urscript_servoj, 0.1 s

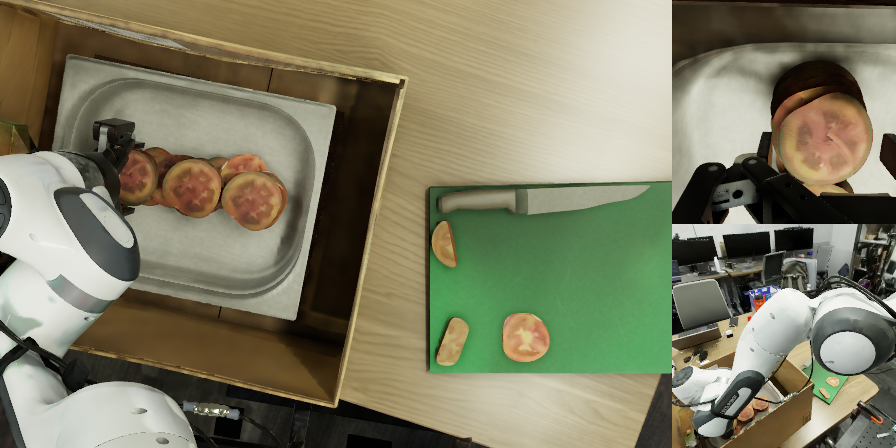R joints 30 46 10 -95 -22 135 143, 534 392 74, 3 -13 -99, 100 -3 4, 76. Camera 670 83 1256, -13 4 -99, 15 -99 -6
servoj([0.5164, 0.8055, 0.1667, -1.6536, -0.3763, 2.3525, 2.5033])
rq_move(23)

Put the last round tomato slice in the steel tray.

servoj([0.4966, 0.7092, 0.1844, -1.7073, -0.3559, 2.3093, 2.4836])
rq_move(22)
